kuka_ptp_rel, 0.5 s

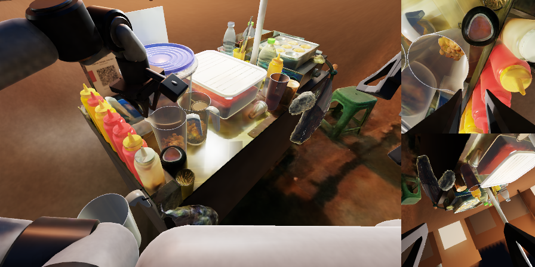R joints 47 64 125 -146 24 -42 -83, 320 -249 340, 78 2 -63, 29 88 39, 89. L joints 45 115 99 -132 33 20 -97, 411 192 244, 6 -1 -100, -89 46 -5, 27. Torso joints 679. Base. Camera 65 60 516, 70 1 -71, 1 -100 0

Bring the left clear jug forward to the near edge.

R: PTP_REL {A1 0.05, A2 -0.13, A3 -0.01, A4 -0.13, A5 -0.14, A6 -0.05, A7 0.15}
L: PTP_REL {A1 -5.30, A2 0.88, A3 -8.77, A4 -2.31, A5 1.34, A6 0.66, A7 5.05}
L: GRIP(26.6)
